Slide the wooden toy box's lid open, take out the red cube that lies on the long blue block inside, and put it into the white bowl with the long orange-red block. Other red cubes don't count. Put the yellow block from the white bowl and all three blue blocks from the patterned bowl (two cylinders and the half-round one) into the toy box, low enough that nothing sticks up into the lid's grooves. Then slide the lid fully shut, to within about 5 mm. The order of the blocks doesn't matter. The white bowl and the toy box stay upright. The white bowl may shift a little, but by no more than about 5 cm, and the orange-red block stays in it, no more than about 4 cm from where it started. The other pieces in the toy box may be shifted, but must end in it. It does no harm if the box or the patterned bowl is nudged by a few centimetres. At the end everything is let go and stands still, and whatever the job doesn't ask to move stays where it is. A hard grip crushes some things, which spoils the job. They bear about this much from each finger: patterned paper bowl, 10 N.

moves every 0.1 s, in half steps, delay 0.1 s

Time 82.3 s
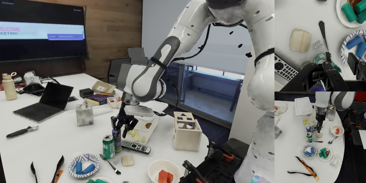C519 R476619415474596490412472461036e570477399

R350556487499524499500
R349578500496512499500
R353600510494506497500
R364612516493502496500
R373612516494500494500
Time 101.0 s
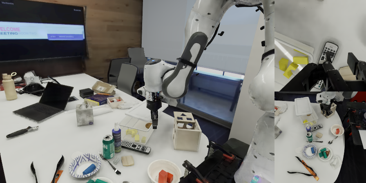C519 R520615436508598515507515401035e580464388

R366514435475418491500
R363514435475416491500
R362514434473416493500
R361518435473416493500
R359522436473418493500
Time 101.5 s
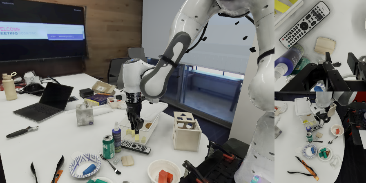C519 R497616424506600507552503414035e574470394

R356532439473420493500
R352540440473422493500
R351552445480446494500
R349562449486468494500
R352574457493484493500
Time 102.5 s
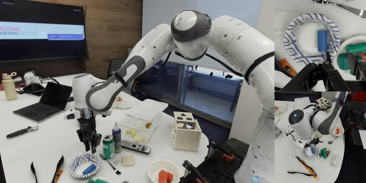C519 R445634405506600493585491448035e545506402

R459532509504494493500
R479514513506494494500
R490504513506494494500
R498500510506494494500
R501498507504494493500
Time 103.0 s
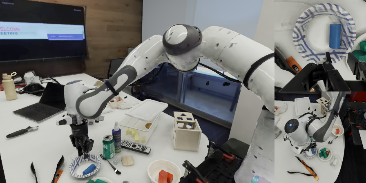C519 R440638405506600493584491447035e540515399

R503500503504492493500
R501500501503494494500
hold
hold
hold
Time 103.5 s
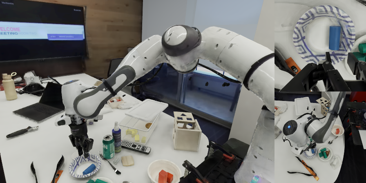C519 R440637406509599495586490450035e539515399

hold
hold
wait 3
R507520504497500497500
R514542511497498494500
R517560514496498493500
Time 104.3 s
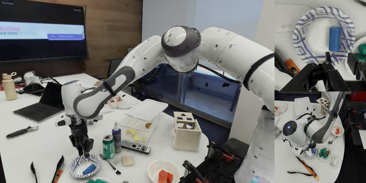C519 R441639406510599495586489450035e539517399

R515574516494498491500
R510572507494500494500
R503568500
R499552496
R494538497
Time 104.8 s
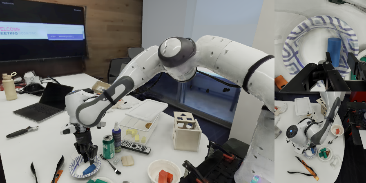C519 R445651408515599492586483451035e538525399

R493528499
R492522500
R493522499
R493524499
R492524500
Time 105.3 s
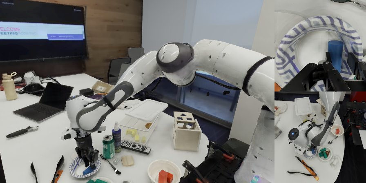C519 R446656408516598491585482451035e537529399

R487524501
R484524504
R480522505
R482518504
R483512503
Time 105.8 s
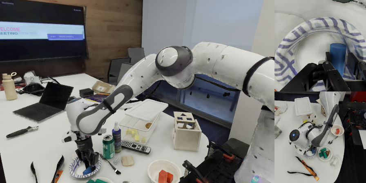C519 R446659408516598491585482451035e536532398

R484508501
R487504501
R487504501
R490504501
R492504500
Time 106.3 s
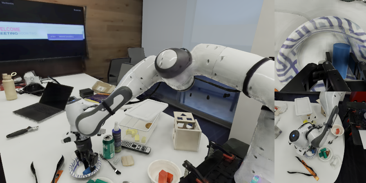C519 R445660408515598492585483451035e536533397

R494504500
hold
hold
hold
hold
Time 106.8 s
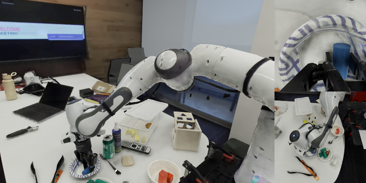C519 R444661408514599492586484451035e536534397

hold
R501498499500500500465
R501498499500500500465
R501498499500500500468
R501498499500500500473
R501498499500500500473
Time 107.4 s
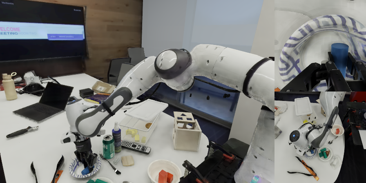C519 R444661408514599492586484451027e536533397

R501498499500500500473
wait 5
R503500500
hold
hold
R503486500
R503472500
R503448500
R504426499
R506400497
R510382496
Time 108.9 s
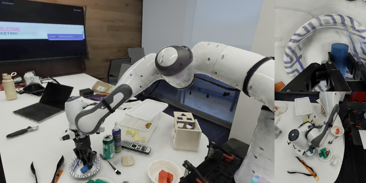C519 R442654409512599493587486452027e537528398

R548374500499520496490
R586374505499538496490
R620376511497552494490
R638378513497560497490
R650384516496564499490
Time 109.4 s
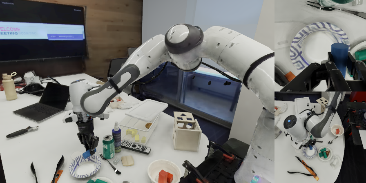C519 R450634413510599491575487436027e547509404

R655392516497566500490
R660408520499568499490
R661422524500568500490
R661442530500566500490
R658456536500564500490
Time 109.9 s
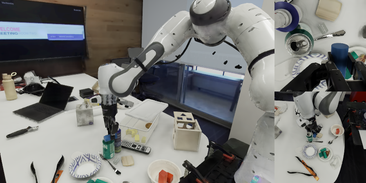C519 R474621420505599488548487413027e566489408

R655470541500564500490
R648478545501564501490
R642482548501562501490
R639484551501562501490
R639484554501562501490
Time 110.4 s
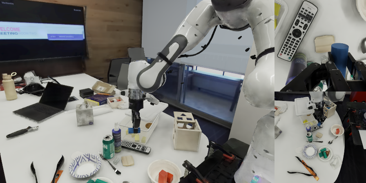C519 R502619431499599486512487402027e584476406

R638486558503562503490
R637486559503562503490
R634486559501562501490
R632486561501562501490
R629488561501562501490
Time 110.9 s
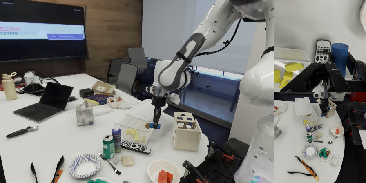C519 R532619445492599489471487405027e598470402

R628488562501560501490
R628490562501560501490
R628490565501560501490
R628492565501562501490
R622492565501560501490
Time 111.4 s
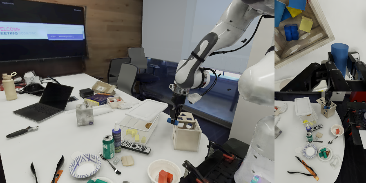C519 R559619457488599493438487422027e609468399

R618492563503558503490
R590492552501548501490
R567492543500538503490
R534490531500526503490
R514488526500518503490
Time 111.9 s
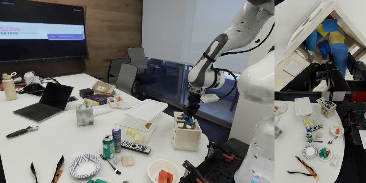C519 R578620465486599497421487441027e615468397

R500490520500512503490
R493490515499508501490
R491492514500506500490
R491492514500506500490
R491492514
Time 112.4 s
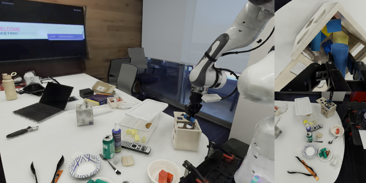C519 R580620466486599498418487444027e616468397

R491492514
R490492513
R491494508
R494498503
R501500499
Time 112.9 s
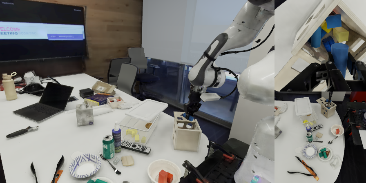C519 R579619468485599500417487446027e615468397

R504500496
R504502496
R504500496
R503500497
hold
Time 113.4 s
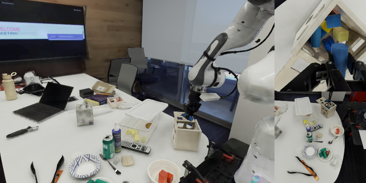C519 R579619468485599499417487446027e615468397

hold
hold
hold
R500514497523502497490
R497528494547506496490
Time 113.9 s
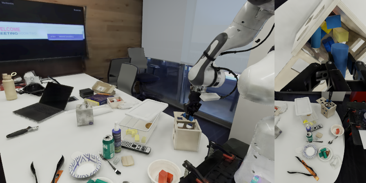C519 R579619468486599499416487446027e614468398

R493550493547506496490
R483564483538504499490
R476570493523502503490
R477576505513500504490
R483572511507500504490
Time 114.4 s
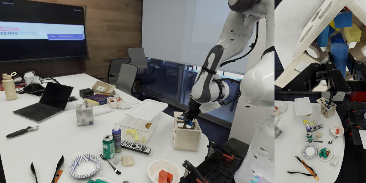C519 R578628468490597521415502448027e603472403

R490564515506500503490
R491556514504502504490
R489550514504502504490
R487548510504502504490
R487548510504502504490
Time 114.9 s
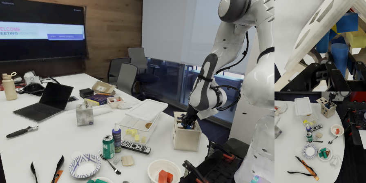C519 R578636470490597521415503448027e599478410

R487548507504502504490
R487548507504502504490
R489540506504500504490
R490530504504500504490
R491522503504500504490
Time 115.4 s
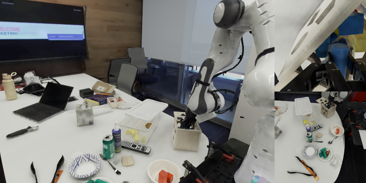C519 R577641471490597521415503448027e598482413

R493516501504502504490
R493514501504502504514
R494514500504502504508
R494514497503500503508
R496512499
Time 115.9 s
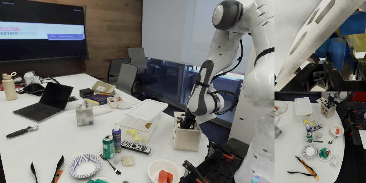C519 R577642471489597522415502448035e597484414

R497506500
hold
hold
R500496500
hold
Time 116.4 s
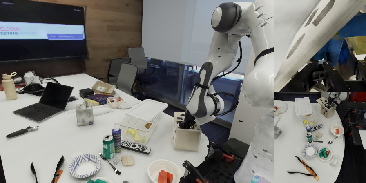C519 R576643471488597523415502448035e597485415

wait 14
R503482494
R504466493
R506452489
R510442485
R514422478
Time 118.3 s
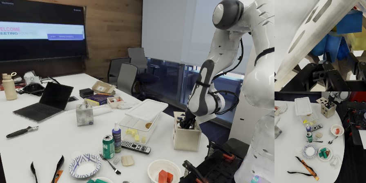C519 R576638471488596524415503448035e598480411

R517406472
R520384480496496499500
R523366489494490497500
R525394540492468491490
R530430585489446486490
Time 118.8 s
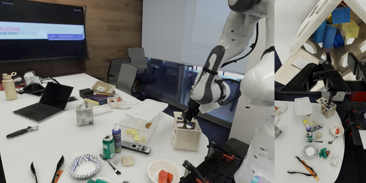C519 R578622469488597522416502445034e605470402

R528470629487432481485
R515500659486426486493
R501520675483424489487
R492532681483424491492
R490538684483424494487
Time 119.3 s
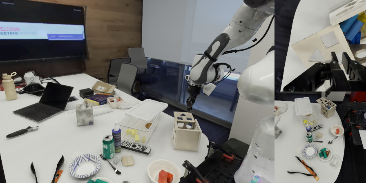C519 R585613488497599511446507416013e615471401

R492540684483426494493
R493554655484440496492
R489566629487452498500
R485576588491470503500
R488578556494482506500
